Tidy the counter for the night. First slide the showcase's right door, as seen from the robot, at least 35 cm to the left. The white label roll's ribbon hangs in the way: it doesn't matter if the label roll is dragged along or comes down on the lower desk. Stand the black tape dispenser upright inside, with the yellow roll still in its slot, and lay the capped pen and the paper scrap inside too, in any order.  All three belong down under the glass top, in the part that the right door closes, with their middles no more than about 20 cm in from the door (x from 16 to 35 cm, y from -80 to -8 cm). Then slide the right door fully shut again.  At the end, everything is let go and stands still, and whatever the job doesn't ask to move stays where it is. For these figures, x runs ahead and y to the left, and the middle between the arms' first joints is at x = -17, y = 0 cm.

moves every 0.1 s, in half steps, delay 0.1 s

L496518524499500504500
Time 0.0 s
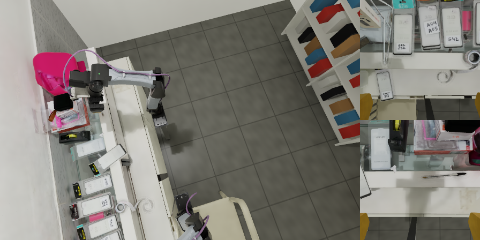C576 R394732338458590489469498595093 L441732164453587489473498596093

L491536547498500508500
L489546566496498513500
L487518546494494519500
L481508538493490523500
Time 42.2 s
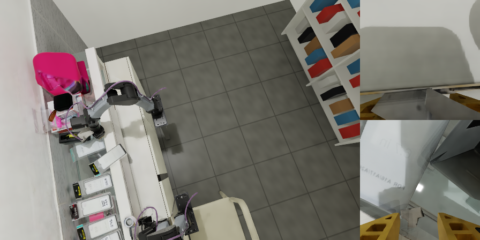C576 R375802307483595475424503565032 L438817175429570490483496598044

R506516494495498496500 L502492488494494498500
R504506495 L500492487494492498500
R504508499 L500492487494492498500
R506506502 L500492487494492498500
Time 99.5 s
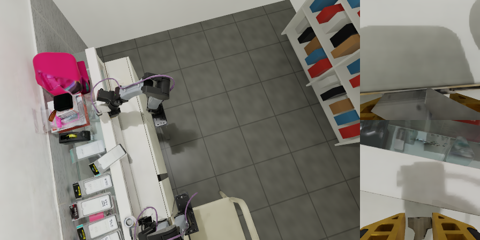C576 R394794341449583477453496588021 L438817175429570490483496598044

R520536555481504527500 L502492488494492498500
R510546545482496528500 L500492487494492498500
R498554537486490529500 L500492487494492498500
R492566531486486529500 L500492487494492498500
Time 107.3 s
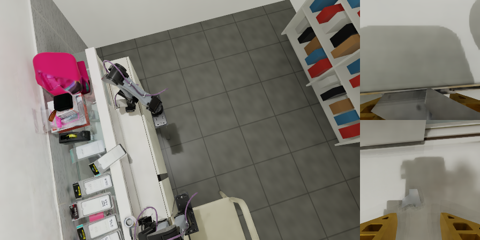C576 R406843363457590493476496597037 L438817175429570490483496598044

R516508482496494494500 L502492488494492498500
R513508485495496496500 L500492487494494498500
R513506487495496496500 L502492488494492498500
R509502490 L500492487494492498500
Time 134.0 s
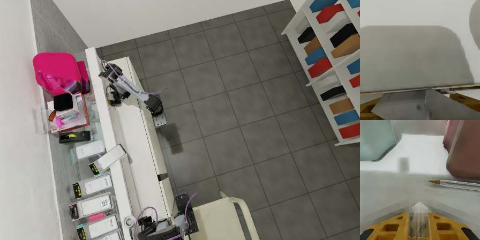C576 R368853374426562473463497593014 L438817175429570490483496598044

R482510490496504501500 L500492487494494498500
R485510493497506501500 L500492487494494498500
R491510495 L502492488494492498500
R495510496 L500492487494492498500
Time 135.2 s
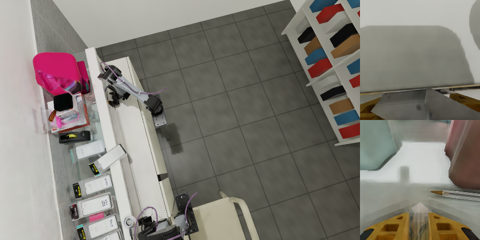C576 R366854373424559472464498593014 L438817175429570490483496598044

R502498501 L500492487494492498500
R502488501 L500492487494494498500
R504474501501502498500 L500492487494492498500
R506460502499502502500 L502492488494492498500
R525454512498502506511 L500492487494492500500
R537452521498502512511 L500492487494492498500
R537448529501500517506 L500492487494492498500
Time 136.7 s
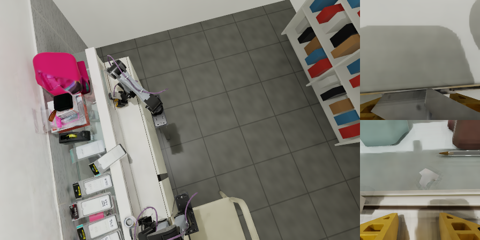C576 R382852374425559470467507594035 L438817175429570490483496598044

R493448521511492525500 L500492487494492500500
R493448521511492525500 L500492487494492498500
R488450517512492523500 L500492487494492500500
R482450517512494523500 L500492487494494500500
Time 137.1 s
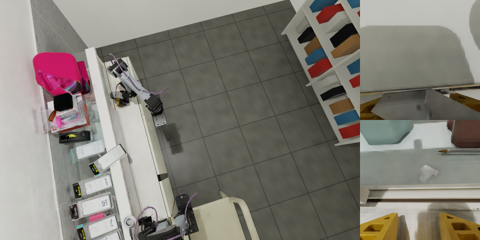C576 R384851375424557469467506594035 L438817175429570490483496598044

R480452517512494521500 L500492487494492498500
R479452518512494521500 L500492487494492498500
R477452520512494521500 L500492487494492500500
R477452520512494521500 L500492487494494498500
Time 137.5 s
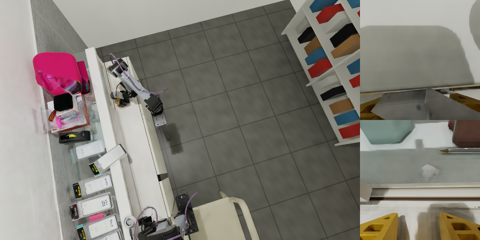C576 R384850374424557469466506594035 L438817175429570490483496598044

R479458520511496518500 L500492487494492498500
R484468516510498516500 L500492487494492498500
R491484508506498508500 L502492488494492498500
R497494501 L500492487494492500500
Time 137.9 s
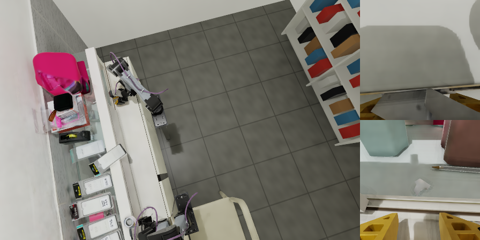C576 R382845377420552470464499593035 L438817175429570490483496598044

L500492487494492500500
L500492487494492498500
L500492487494492498500
L500492487494492498500
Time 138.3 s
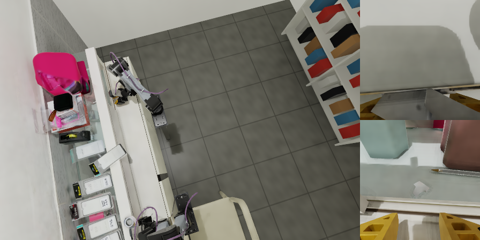C576 R382845377420552470463498593035 L438817175429570490483496598044

L500492487494492498500
R532476504498498499507 L502492488494492498500
R565450508497494501507 L502492488494492498500
R563408501499496496509 L500492487494492498500
R544384487499496491505 L500492487494492498500
R526374466499494485508 L500492487494492500500
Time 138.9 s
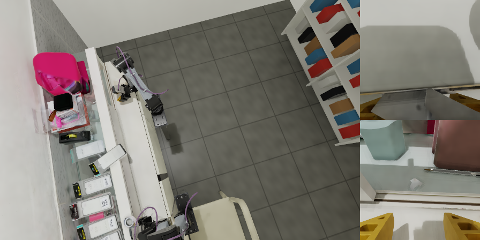C576 R389830381418551474466493594046 L438817175429570490483496598044

R524380457495496477506 L500492487494492500500
R524394445490500472508 L502492488494492498500
R529408430488504467506 L500492487494492498500
R527428404482508465508 L502492488494492498500
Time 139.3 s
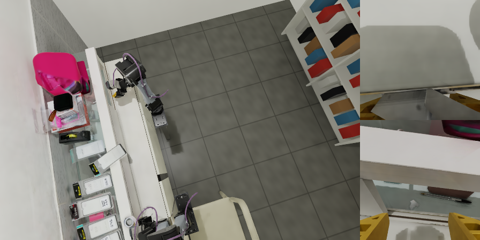C576 R388802377418552475462484591056 L438817175429570490483496598044

R525442392478514465505 L500492487494492498500
R517456384477520467507 L500492487494492500500
R507462387478524472505 L500492487494492500500
R500480403481528475500 L500492487494492498500
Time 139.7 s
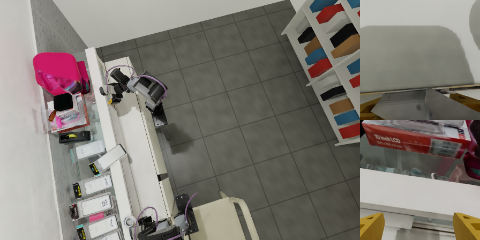C576 R389786356421554471459488590064 L438817175429570490483496598044

R495496425482532477500 L500492487494492500500
R491508443486534479500 L502492488494492498500
R491514470490532480500 L500492487494492498500
R484508472494532487500 L500492487494492498500
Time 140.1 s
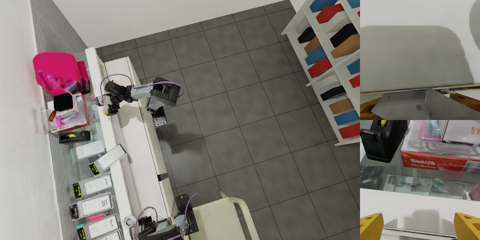C576 R388783340423556470461495592064 L438817175429570490483496598044

R476506463496530492500 L500492487494492500500
R468498443499526497500 L502492488494492498500
R468494464499526502500 L502492488494492498500
R457488471498530506500 L500492487494492498500
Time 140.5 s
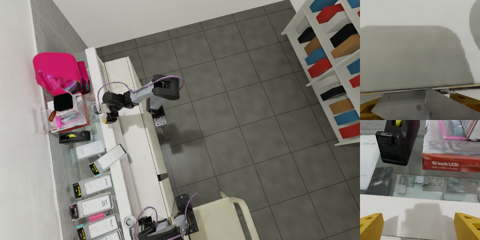C576 R388785329426561471462499593064 L438817175429570490483496598044

R449478464499532510500 L500492487494492498500
R444472446498528514500 L502492488494494498500
R442462458497526516500 L500492487494492500500
R440458470496528520500 L502492488494492498500
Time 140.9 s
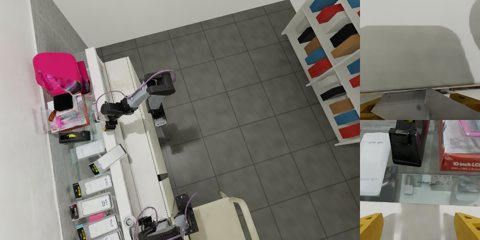C576 R386787319426562474466498594064 L438817175429570490483496598044

R445458474496528518500 L500492487494492500500
R451464469497524516500 L500492487494492498500
R454466474497522516500 L500492487494492500500
R458468482497522516500 L500492487494492498500
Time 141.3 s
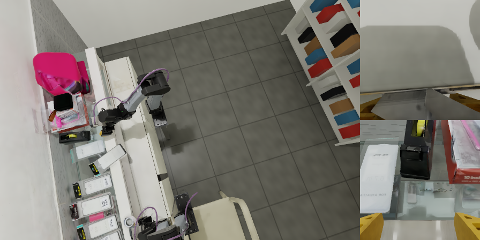C576 R382785314423560478470497595064 L438817175429570490483496598044

R461470485496520513500 L500492487494492498500
R463470486496518513500 L500492487494492498500
R463470486496516513500 L500492487494492500500
R465472484496516513500 L500492487494492500500
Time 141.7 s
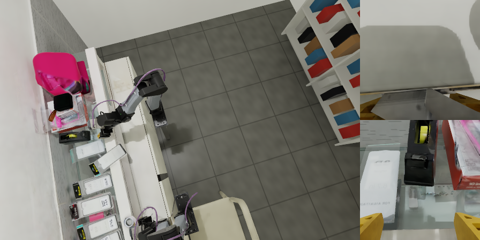C576 R381785311422559480473497596064 L438817175429570490483496598044

R468474483496516511500 L500492487494492500500
R468474488496516511500 L500492487494492498500
R469474492496514511500 L500492487494492498500
R471476499496514511500 L500492487494492498500
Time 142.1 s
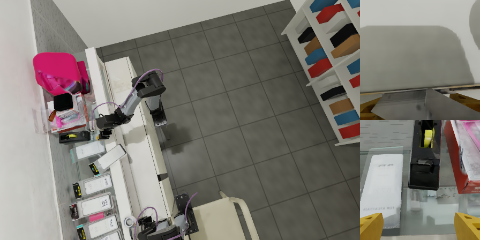C576 R380784309421558480474497596064 L438817175429570490483496598044

R473478498497514510500 L502492488494492498500
R473478498497514510500 L502492488494492498500
R473478498497512510500 L502492488494492498500
R477480499497510510500 L500492487494492498500
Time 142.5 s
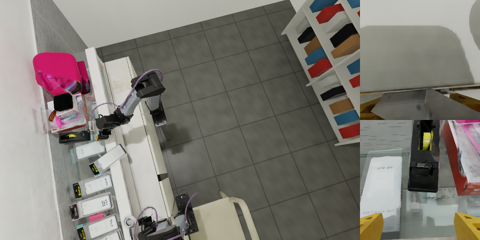C576 R378783309420557482476497597064 L438817175429570490483496598044

R486486504499508508500 L500492487494492498500
R493492502501506504500 L500492487494492498500
L500492487494492500500
L500492487494492500500
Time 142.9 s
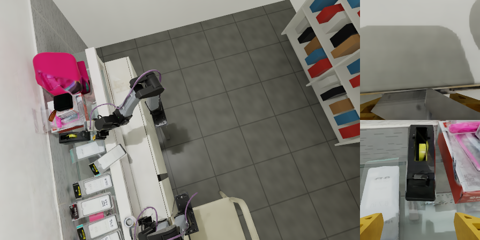C576 R376781309417554485480497598064 L438817175429570490483496598044

L500492487494492498500
R502504501 L502492488494492498500
R503504499 L500492487494492498500
R502504501 L500492487494492498500
L502492488494492498500
L502492488494492498500
L500492487494492498500
L500492487494492500500
L500492487494494500500
L502492488494492498500
L500492487494492498500
L500492487494492500500
L500492487494492500500
L500492487494492498500
R480504496500500500500 L500492487494494500500
R460506493499500502500 L500492487494492498500
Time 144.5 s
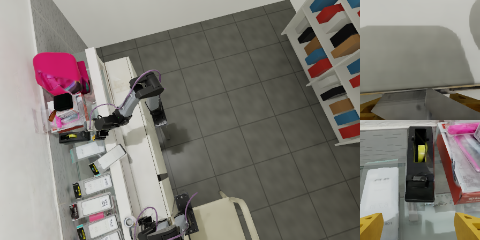C576 R376782309417554485481497598064 L438817175429570490483496598044

R441502487498500506500 L502492488494492498500
R428488487496500511500 L500492487494492500500
R425480486495500515500 L500492487494492498500
R427482487495500515500 L500492487494492498500
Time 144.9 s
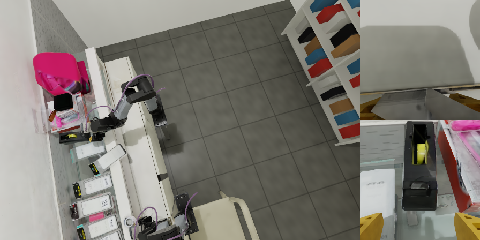C576 R368785307417555487482496598064 L438817175429570490483496598044

R446498491496500513500 L502492488494492498500
R464512495497498510500 L500492487494492498500
R480512496499498508500 L500492487494492498500
R486504498499498508500 L502492488494492498500
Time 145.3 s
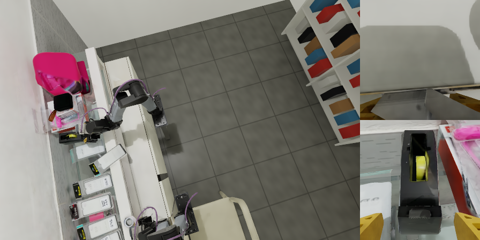C576 R362789306416552487483497598064 L438817175429570490483496598044

R490494499499498508500 L500492487494492500500
R494494500498498506500 L502492488494492498500
R497498501 L502492488494492498500
L500492487494492500500
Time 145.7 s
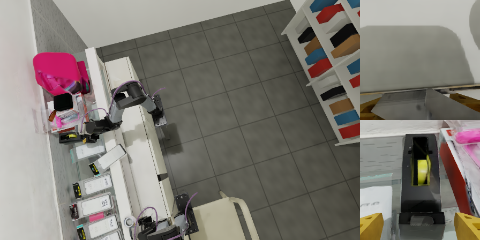C576 R361788306414550486483498598064 L438817175429570490483496598044

R499504504502498501460 L500492487494492498500
R499504504502498501460 L500492487494492498500
R501506504502498501460 L500492487494492500500
R501506503501498498460 L500492487494492500500
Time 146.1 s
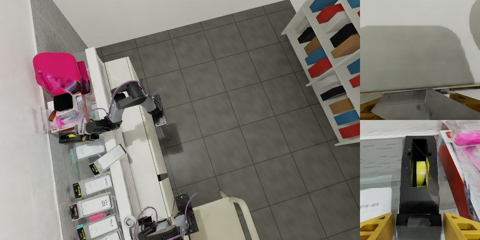C576 R361787306414549486482497598043 L438817175429570490483496598044

R502506501501498498460 L500492487494492498500
R502506501501500498460 L500492487494492500500
R522504505501496498490 L500492487494494500500
R543504510501494498490 L500492487494492498500
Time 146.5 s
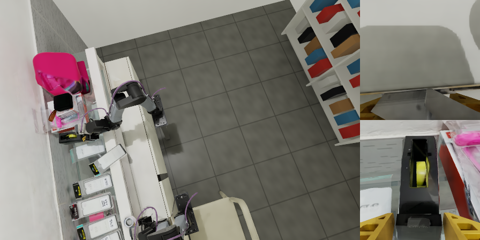C576 R361787306414549485482497598043 L438817175429570490483496598044

R543506510501494498490 L502492488494492498500
R553506513502494494490 L500492487494492498500
R551506512502494494490 L500492487494492500500
R554506514502494494490 L500492487494492500500
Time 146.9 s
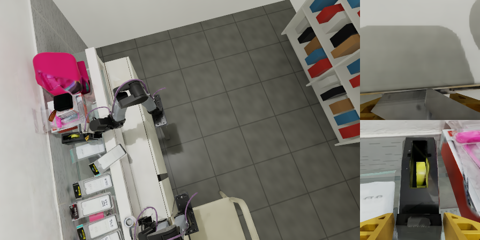C576 R366787307414547482478498598043 L438817175429570490483496598044

R541506511502496494490 L500492487494492498500
R535506509504498495490 L500492487494492498500
R533504509504498495490 L500492487494494498500
R537504510504498495490 L500492487494492500500
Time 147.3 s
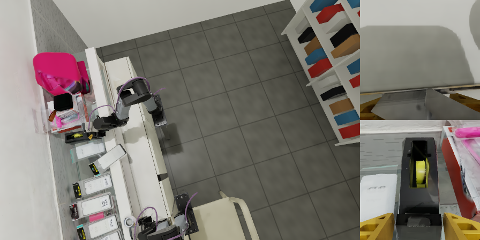C576 R370787308414547480476498597043 L438817175429570490483496598044

R537506508504498493490 L500492487494492500500
R535506507504498495490 L500492487494492500500
R535504507502498494490 L500492487494492498500
R531504508504498495490 L502492488494492498500
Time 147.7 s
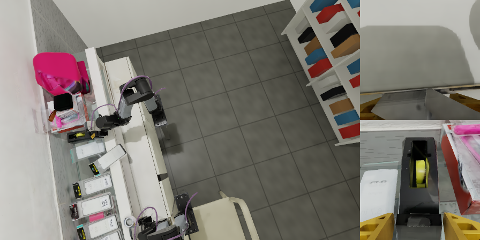C576 R373788309414547479475498597043 L438817175429570490483496598044

R525506506504498495490 L500492487494494500500
R520504504504498495490 L500492487494492500500
R518504504504500495490 L500492487494492500500
R518504502504498495490 L500492487494492500500
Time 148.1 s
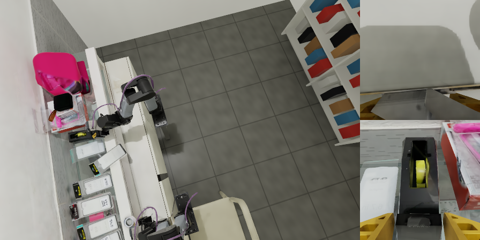C576 R374788310414547479475498597043 L438817175429570490483496598044

R518504502504498495490 L500492487494492500500
R514504502 L500492487494492500500
R508504501501500496538 L500492487494492498500
R505504497501500496538 L502492488494492498500
